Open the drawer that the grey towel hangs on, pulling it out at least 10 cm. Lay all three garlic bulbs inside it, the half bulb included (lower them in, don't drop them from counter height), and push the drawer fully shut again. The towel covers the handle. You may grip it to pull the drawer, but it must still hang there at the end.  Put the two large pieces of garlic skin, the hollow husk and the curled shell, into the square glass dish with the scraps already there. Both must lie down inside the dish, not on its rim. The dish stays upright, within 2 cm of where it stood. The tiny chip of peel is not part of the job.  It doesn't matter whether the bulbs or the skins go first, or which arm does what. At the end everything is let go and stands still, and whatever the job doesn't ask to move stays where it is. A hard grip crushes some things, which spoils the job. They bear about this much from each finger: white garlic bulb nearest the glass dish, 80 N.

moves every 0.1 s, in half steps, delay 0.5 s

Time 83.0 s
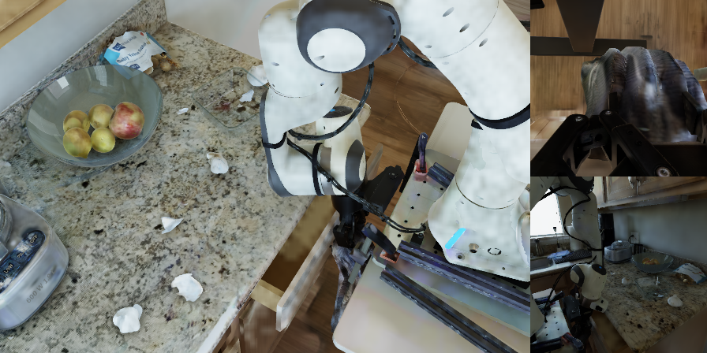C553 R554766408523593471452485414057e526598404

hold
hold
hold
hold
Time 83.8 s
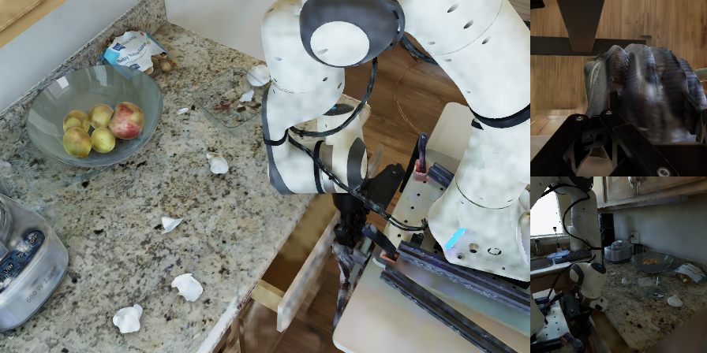C553 R554765408523593471452485413056e527596404

R498498499499498502523
R498496499499498502523
R495472503499502504523
R485452509499506507516
R468428520503508515489
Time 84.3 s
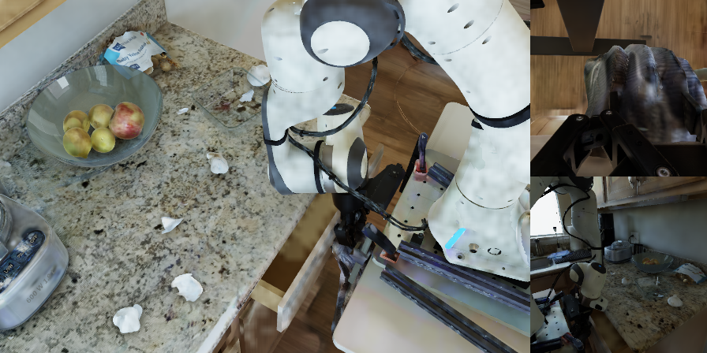C553 R554765408523593471452485413056e527596404

R455408528505510519481
R440402533511510527460
R430402536516510534465
R422424540521510538460
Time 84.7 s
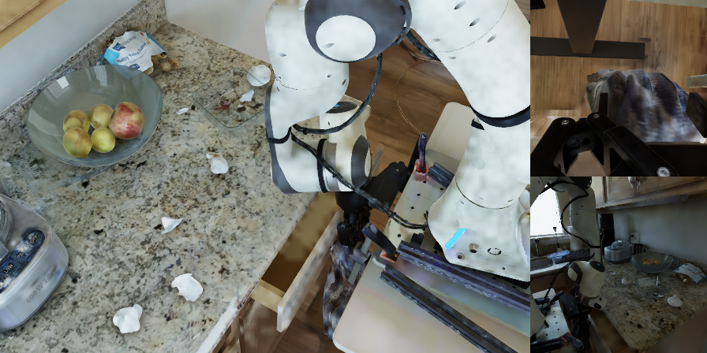C553 R556760407523593471455484412079e531590403

R418448544523508542461
R417480549524510540462
R416504553524512537472
R423524554521514528481
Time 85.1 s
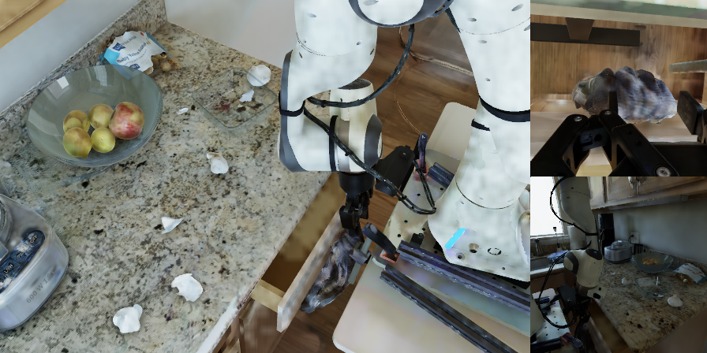C553 R551746410512596474456482412047e543577402

R423538554518514522491
R434540544511512514500
R447542540508510509500
R460540534506508502500
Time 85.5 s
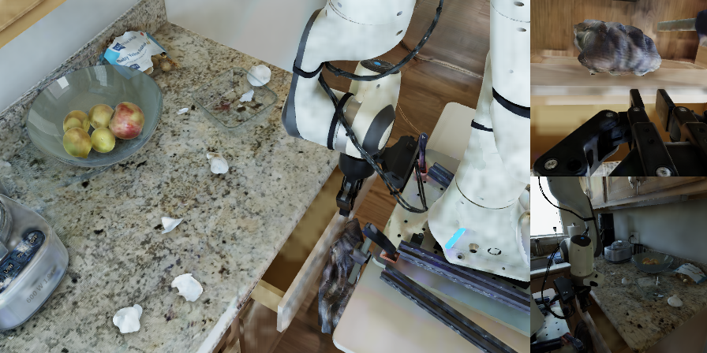C553 R543737413490598484457481411009e554568400

R464540532504508501500
R465538531504506501500
R465538531504506501500
R472536529504506498500
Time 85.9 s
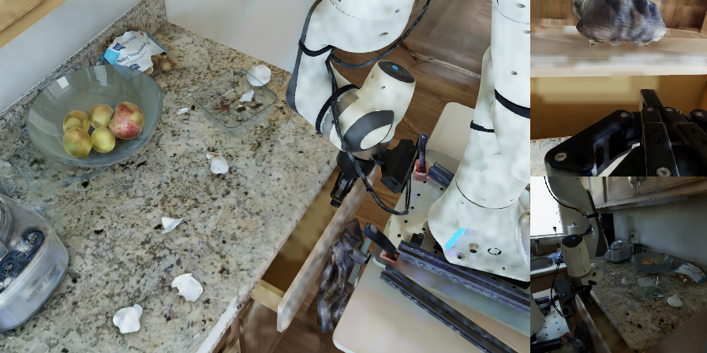C553 R538737416480597489456482412000e554568399

R481534523504504495500
R493528515
R504524508
R510516503
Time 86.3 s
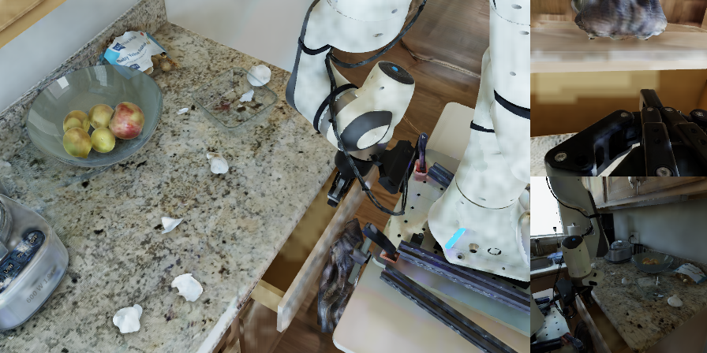C553 R536738417478597490455481413000e552569400

R511508499
R507500498
R503494497
R500492497
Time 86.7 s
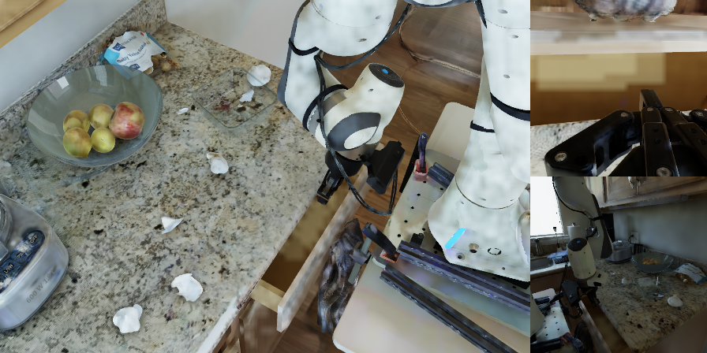C553 R532741420479597492454483413000e548572400

R500490497
R500490497
R500490497
R500490497
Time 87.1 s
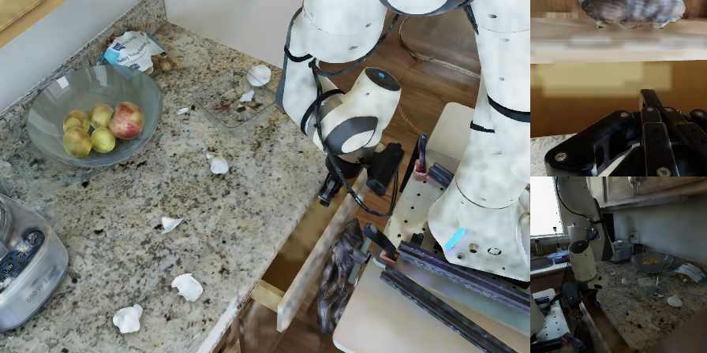C553 R534743420481598492453484413000e546574400

R500492497
R501492498
R503494497
R504496498
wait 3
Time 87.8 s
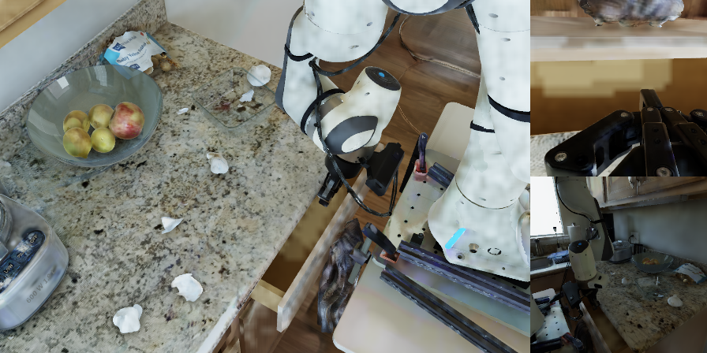C553 R533743420480598492454483413000e546573400

hold
hold
R499524502
R499544502502500501500
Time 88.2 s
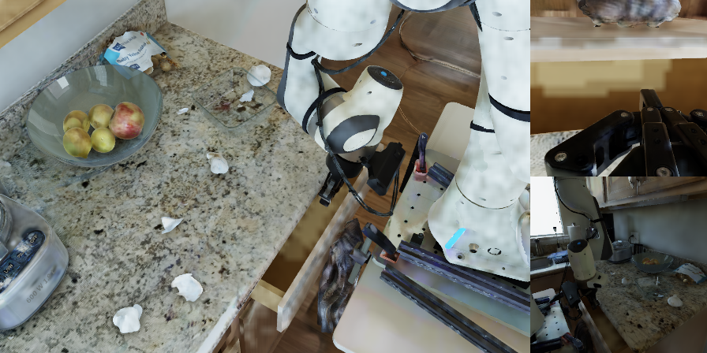C553 R534742420480598492453483413000e547573400

R499570502
R497592503
R502602507501494498500
R508606509501492496500
R522584502494488485500
R535560492489486476500
R545538480482488468500
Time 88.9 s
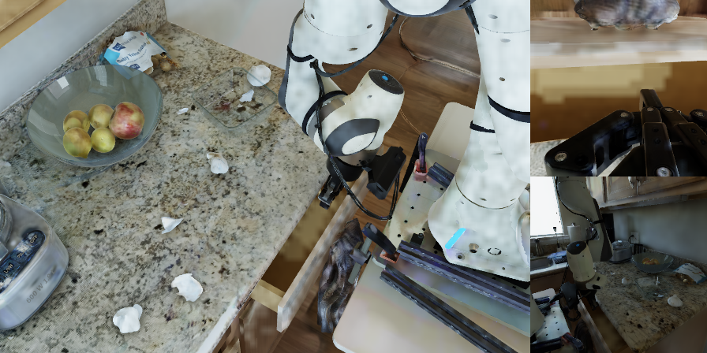C553 R534745418479597492452482414000e543576399

R555522473477494461500
R568516467476496460500
R576514464476500460500
R575512465479500465500
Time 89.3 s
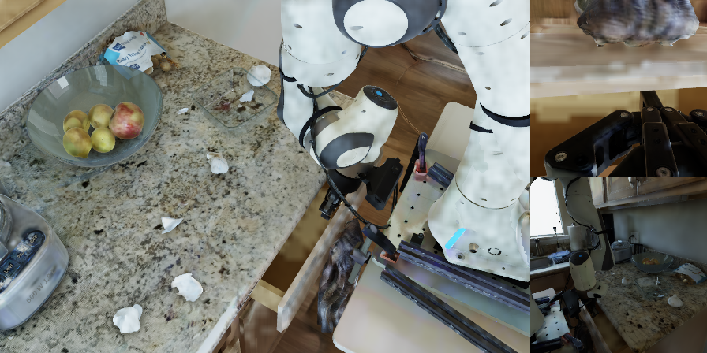C553 R536755418485598489455483413000e535584400

R572510465484500469500
R559510471488500477500
R550510476491500485500
R541510481493500489500
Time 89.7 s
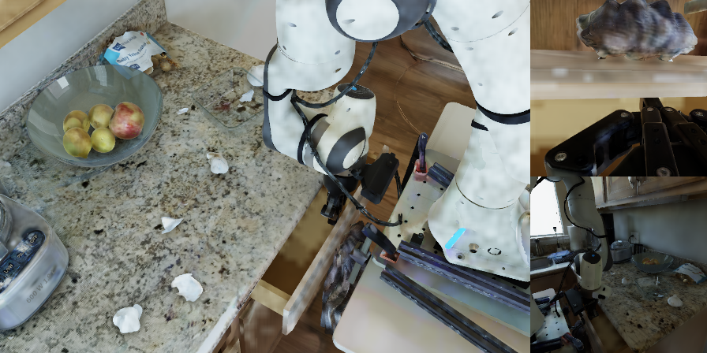C553 R541756415502598479455482413000e534586404

R534510484493500492500
R531510487495500493500
R530510485495500493500
R528510487495500493500
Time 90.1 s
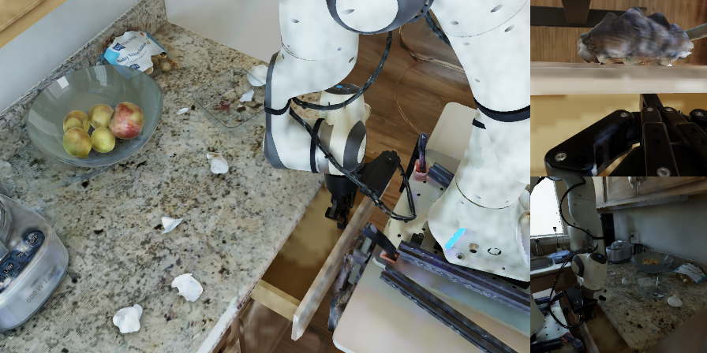C553 R546756412512596474452482414000e535586406

R524510489495500493500
R518510491
R512508494
R505506497
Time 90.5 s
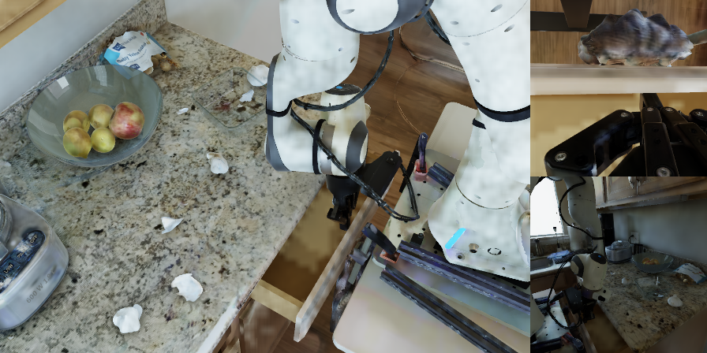C553 R547756412513596473452482414000e535586406

hold
R494500498
R491500498
R490500500
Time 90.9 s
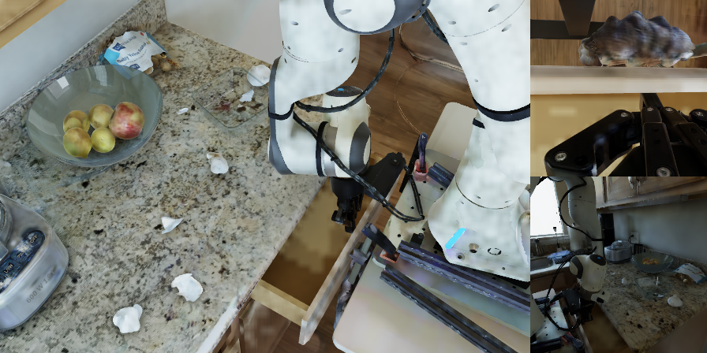C553 R550757411515595472452483414000e534587407

R490500500
R490500500
R490500500
R492500501
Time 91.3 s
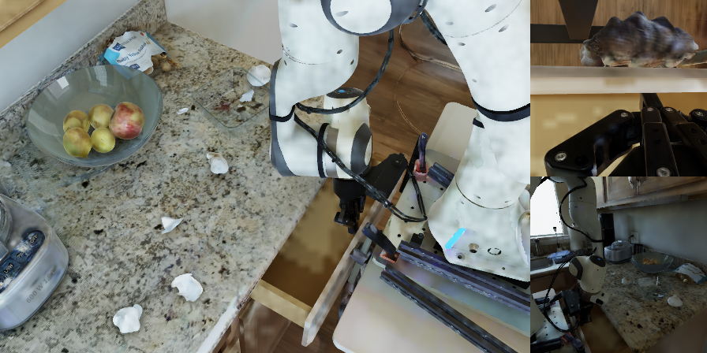C553 R551757410516595472452483414000e534587408

R493500502
R493500505
R495500503
R496498505
R497498503
hold
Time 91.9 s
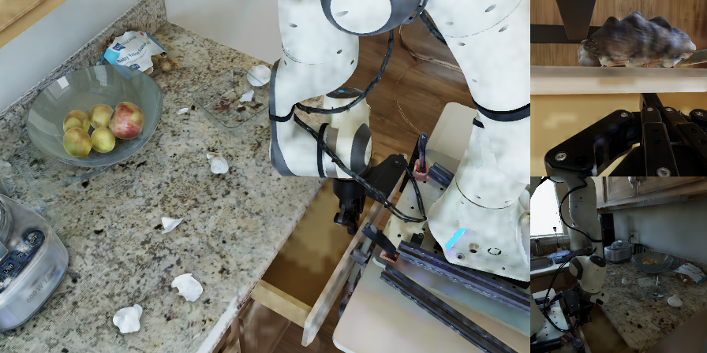C553 R551758410516594471451482414000e534587408

hold
hold
R486478511503500505500
R471458520507500511500
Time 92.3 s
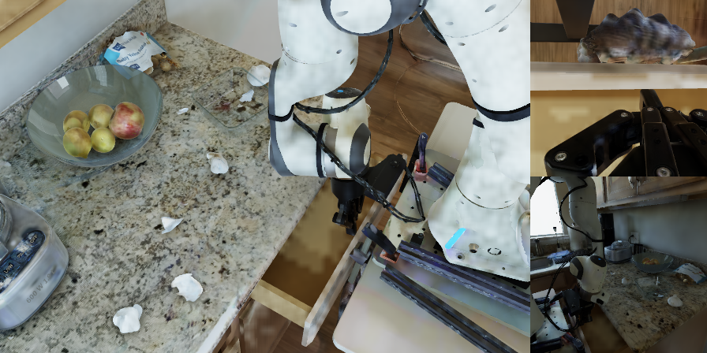C553 R550758410515595471451482415000e535586407

R455414528509500518500
R446376531510498523500
R448344530510498523500
R451324522507500523500
R457330512505500519500
R462344500502502517500
R462364503500506513500
R459378513499510507500
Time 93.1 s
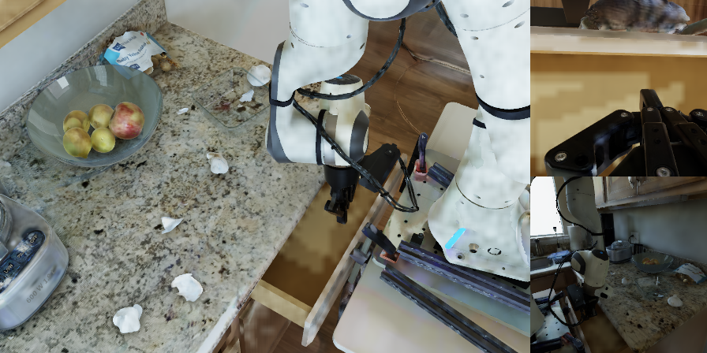C553 R542748417508596474453481414000e544577406

R452406553502530501516
R443432593505550497516
R438458627508564491527
R435476648508572486518
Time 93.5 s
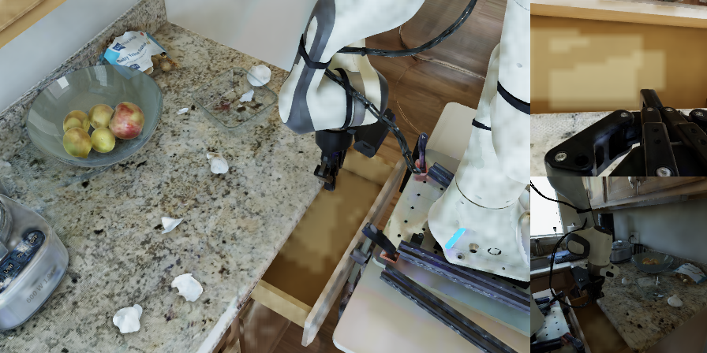C553 R534726423502598478454481413000e567562403

R430490657510574485528
R429500661509576482522
R428508663508576483528
R425510663508576483518
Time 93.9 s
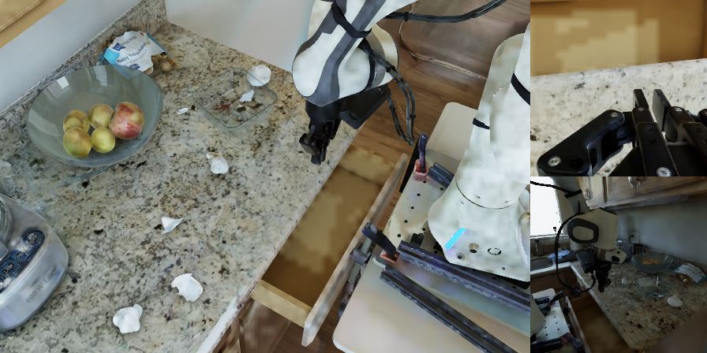C553 R526714434498598482437484424016e580557404

R424510665510576485525
R421510665508576486516
R421516662509572489525
R417522657508568491517e395580554
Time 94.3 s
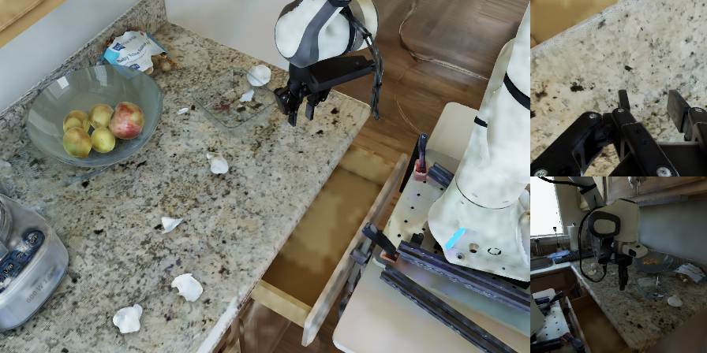C553 R517710458496599488411491455047e574560408

R421534639506558492511e401584556
R425544622504548495500
R435548594501534498500
R439548569500524500500
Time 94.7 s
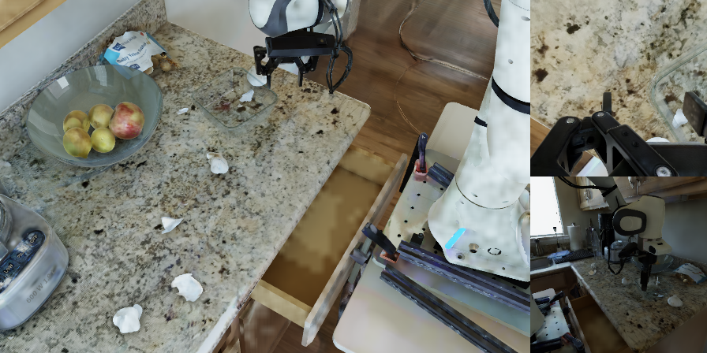C553 R509709483498600495400498494075e561567414

R450538537497514500500
R456526513496506502500
R461516497495502503500
R466508491493500505500
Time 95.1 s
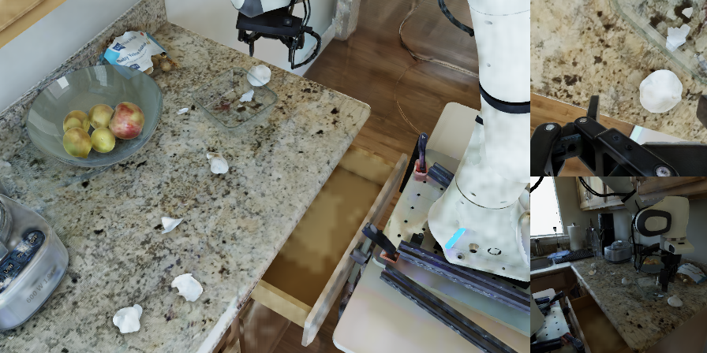C553 R502712504501600501402500522086e551575421

R470506486493500505500
R472504487493500505500
R476506488
R485506493
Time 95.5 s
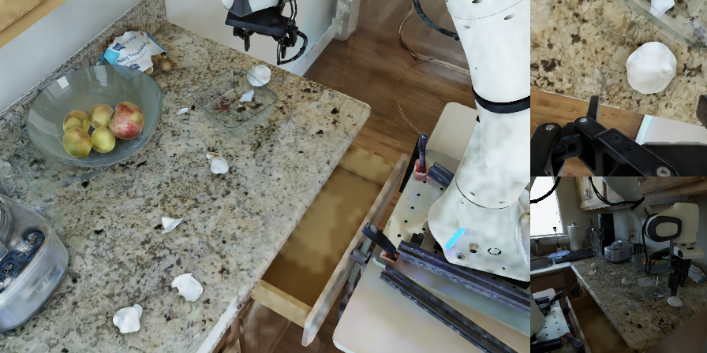C553 R500716510502600503404501528086e546581424

R494506498
hold
hold
hold
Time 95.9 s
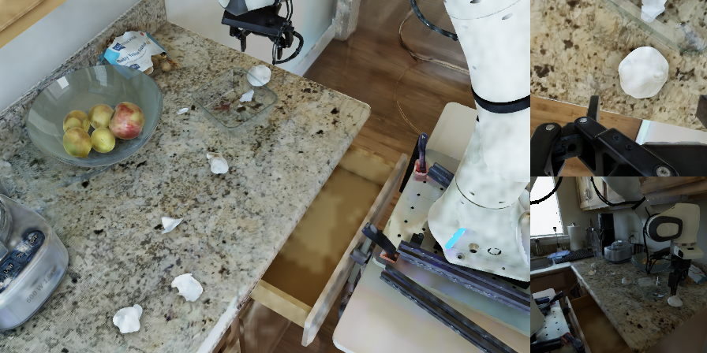C553 R497716509500600500404500529086e545582425

hold
hold
hold
hold
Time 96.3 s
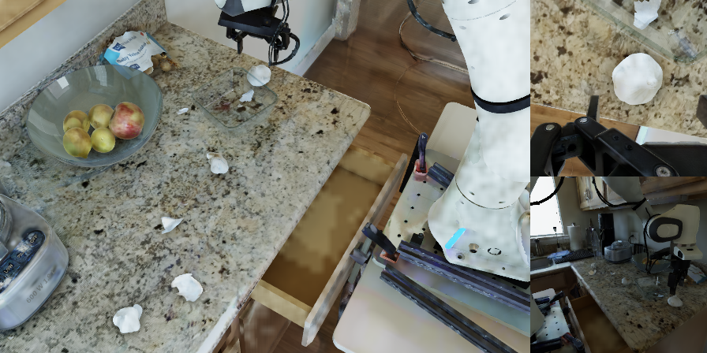C553 R496717509500600500404500529086e544583425

hold
hold
hold
hold
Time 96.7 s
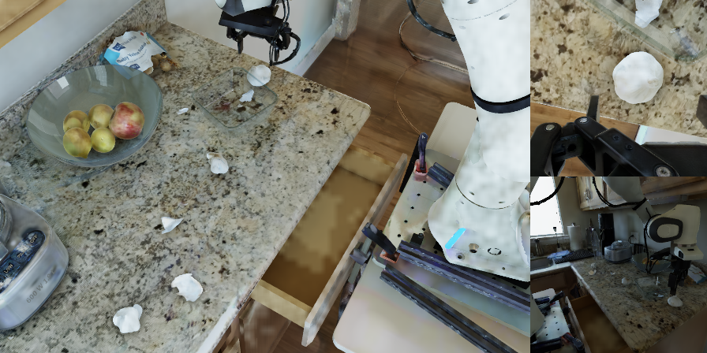C553 R496717509500600500404500528086e544583425

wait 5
R501518496500502500500
R499540494500506500500
R499566494
R503588500
R504588508
R503582515507502498500
R499556520507502501500
R495532522507500501500
R494516523507500501460
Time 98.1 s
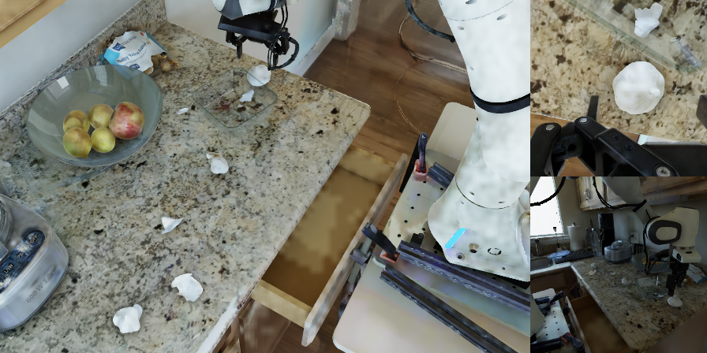C553 R495722506500600497405501530086e543585426

R495508522506500502460
R496508520506500502460
R498510519504500501460
R499512514504500501460
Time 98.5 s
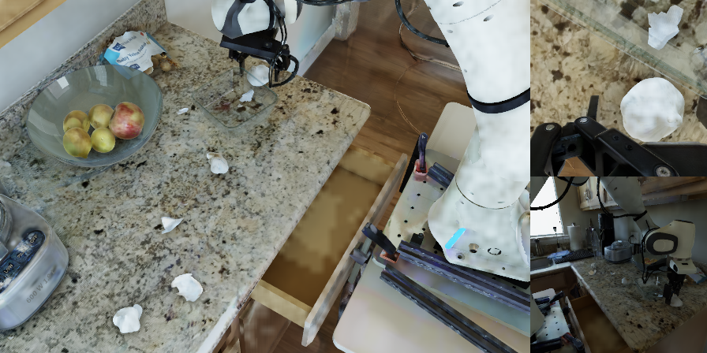C553 R496731505501600497405502531086e540589428

R500512510503500500460
R499512507503500500460
R501512506503500500460
R501512506
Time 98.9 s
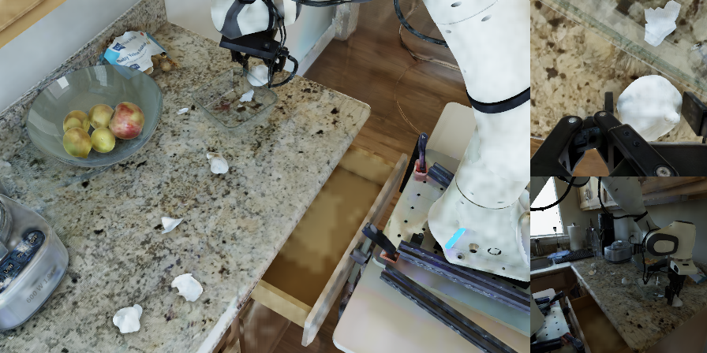C553 R496731507500600498405501531056e540590428

R502512504
R502510504
R502510504
R508486506
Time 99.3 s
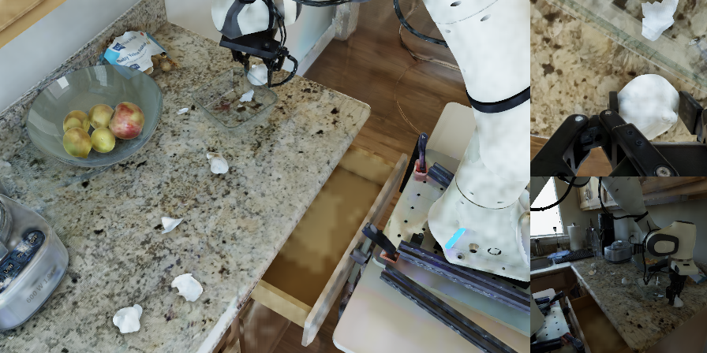C553 R496731507500600499405500531056e540590429

R514460508
R520416511
R525372510
R534356474494486498490
R545356431488474498490
R563396371482454501490
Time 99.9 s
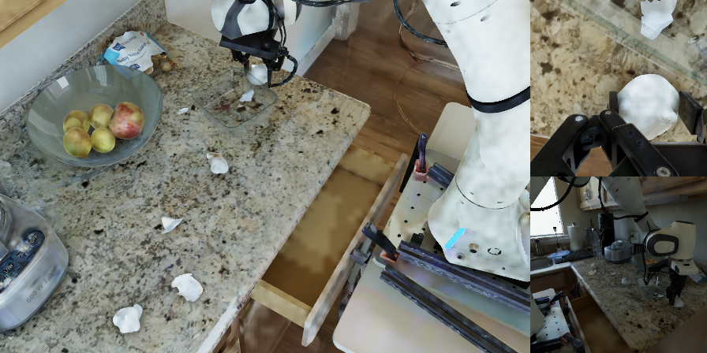C553 R496731508500600500405500531056e541589428

R577436328475438503490
R587466303472428506490
R589480294472424509490
R588480293473422511490
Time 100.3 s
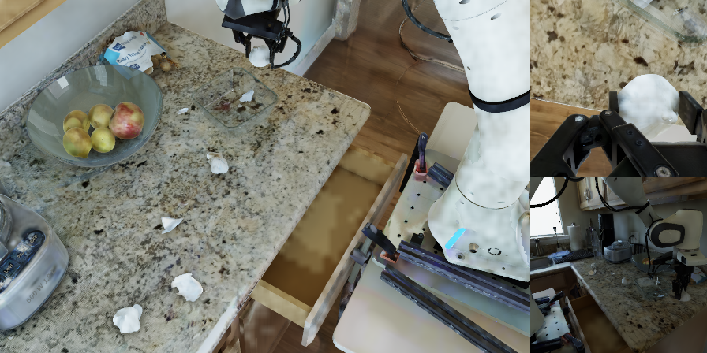C553 R497716512498600501404498527056e546583426

R586478295473422517490
R584474298475424521490
R582472299474426525490
R581472301475428528490
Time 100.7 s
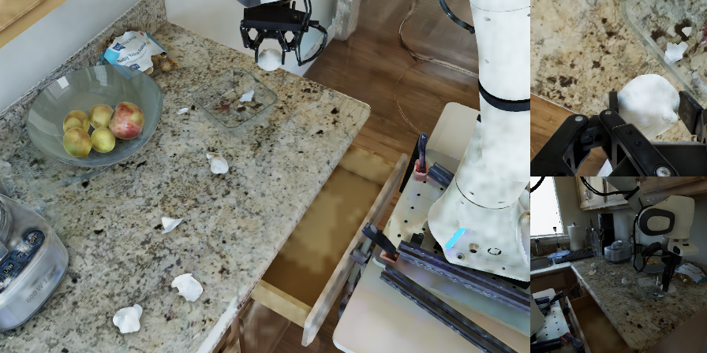C553 R505711492497599490400497494056e556571420

R581474301475428531490
R581474301475428534490
R581474301477430535490
R581492314480438535490
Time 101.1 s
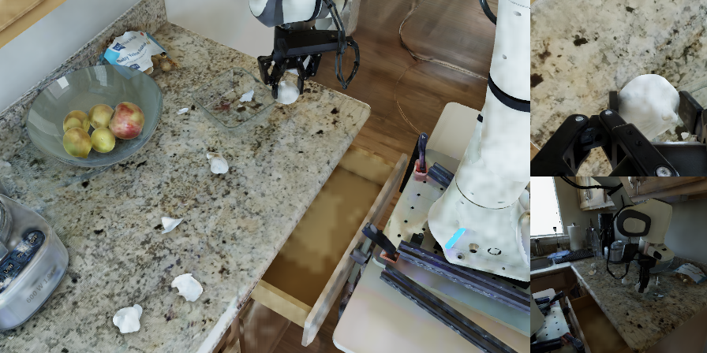C553 R515712466497597477411487456056e567564414

R578512324481444533490
R573548361487462526490
R567580398495476516490
R557602433501488508490
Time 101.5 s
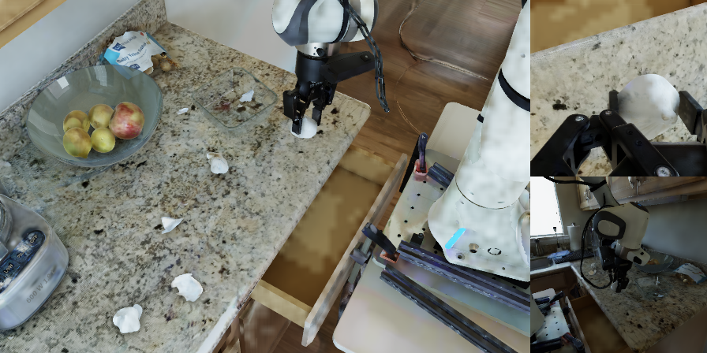C553 R525712441494594465436470429056e577559408

R549618452504490501490
R535632464508490493490
R522642469512490492490
R507644475515492491490
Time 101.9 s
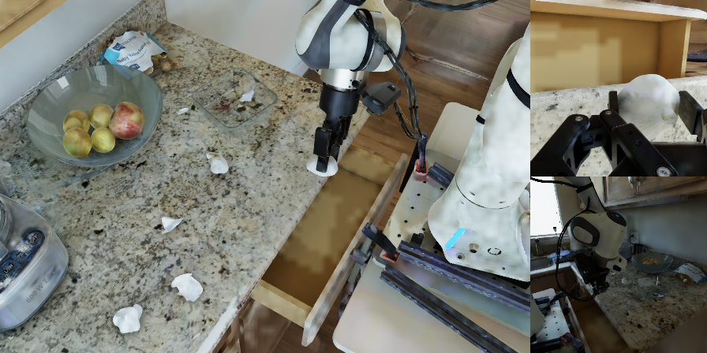C553 R534716420487589456459455421056e579558405

R502642476517494488490
R499632482520496488490
R497620485523498488490
R499598492522498489490
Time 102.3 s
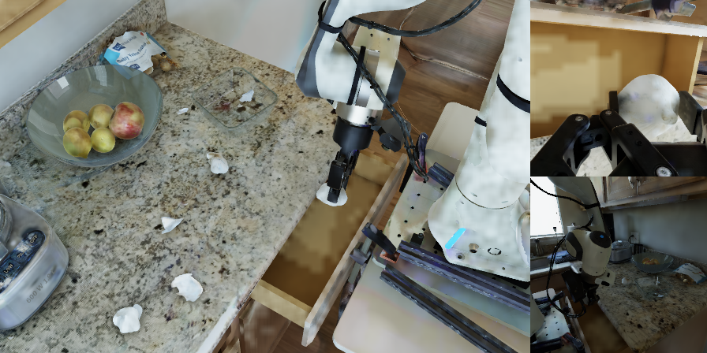C553 R538732413485590459462456419056e563565408

R501580498518498491490
R503564505515498494490
R504556511514498496490
R504552514514498496490
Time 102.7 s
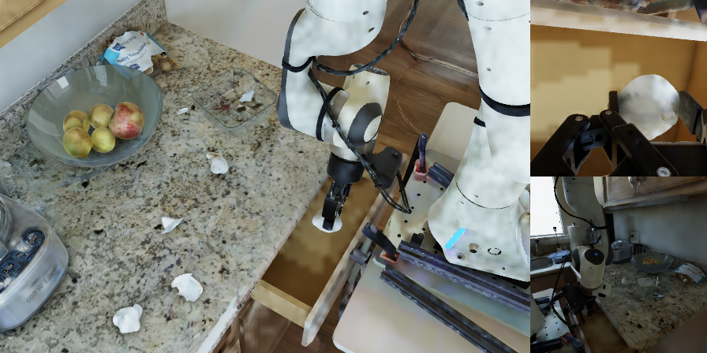C553 R537750409488593466461464415056e542579409

R506552515511498496490
R506550515511498496490e466552478
R507550513513498497490
R509534515510498498490
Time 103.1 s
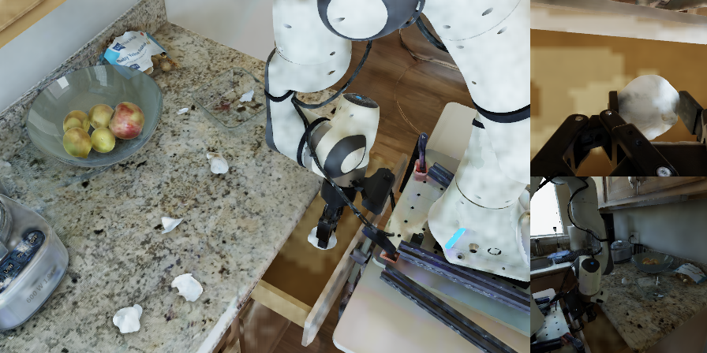C553 R535762407490595472460470413056e531590406

R509520515508498496490
R506506515507498498515
R505498517506498499515
R505494517506498499515
